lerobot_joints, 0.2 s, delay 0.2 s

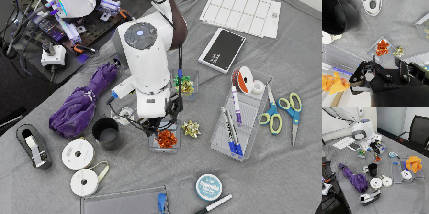R joints -11 32 -5 -116 13 162 -20, 633 -190 108, 24 -5 -97, 15 99 -1, 69. Camera 832 -431 847, -31 34 -89, 75 66 0
{"j1.pos": -11.1, "j2.pos": 32.3, "j3.pos": -5.1, "j4.pos": -115.8, "j5.pos": 13.0, "j6.pos": 162.3, "j7.pos": -20.1, "grip.pos": 78}

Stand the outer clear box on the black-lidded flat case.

{"j1.pos": -0.3, "j2.pos": 32.8, "j3.pos": -15.0, "j4.pos": -107.8, "j5.pos": 9.0, "j6.pos": 147.3, "j7.pos": 3.4, "grip.pos": 34}
